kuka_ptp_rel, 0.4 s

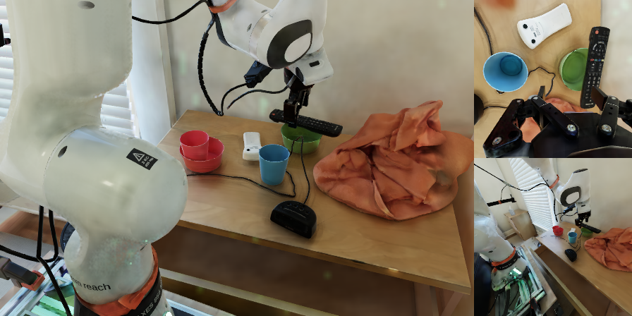R joints -6 12 -5 -132 16 159 69, 584 -116 147, 27 2 -96, 96 -7 27, 79. Camera -248 -289 630, 74 31 -60, 38 -93 0

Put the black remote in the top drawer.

PTP_REL {A1 1.44, A2 5.67, A3 -0.79, A4 8.95, A5 -0.02, A6 -2.39, A7 2.84}
GRIP(88.4)
